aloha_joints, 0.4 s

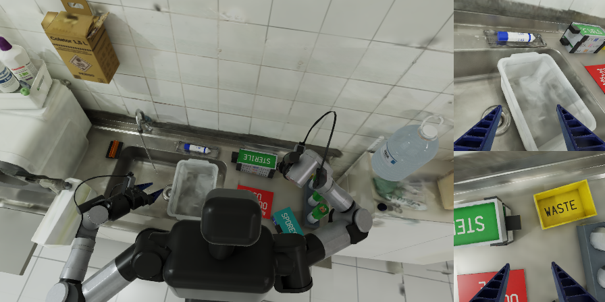R joints -46 -66 9 -128 -71 109 -21, 378 -274 149, 41 -4 -91, -25 -97 -7, 52. L joints 47 57 37 -128 125 43 135, 288 303 115, 68 -59 -44, -49 -80 34, 69. Camera -109 -14 1239, 47 1 -88, 5 -100 1
[0.821, 0.995, 0.638, -2.242, 2.180, 0.755, 2.359, 0.67, -0.807, -1.157, 0.166, -2.238, -1.236, 1.906, -0.369, 0.50]

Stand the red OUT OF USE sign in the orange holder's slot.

[0.513, 1.064, 0.087, -2.221, 2.107, 0.484, 2.160, 0.65, -1.110, -1.201, 0.614, -2.163, -1.408, 1.910, 0.309, 0.44]
